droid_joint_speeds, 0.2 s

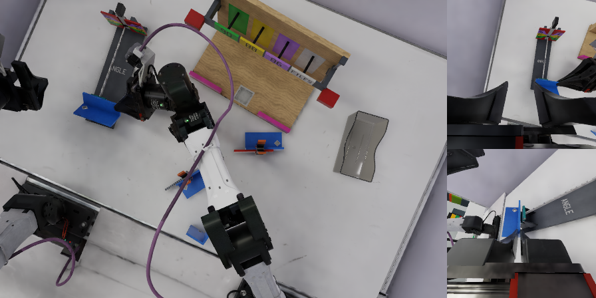R joints 46 147 111 12 -55 25, 311 239 86, -24 95 -22, 72 2 -69, 5. L joints 19 59 53 -34 5 4, 286 391 201, 75 16 -64, 22 -98 0, 62. Camera 288 -41 865, 3 1 -100, 39 -92 0

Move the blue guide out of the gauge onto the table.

[0.02, -0.77, -1.05, 0.22, 0.97, -0.14, 1.00, 0.00, 0.00, 0.00, 0.00, 0.00, 0.00, 0.34]
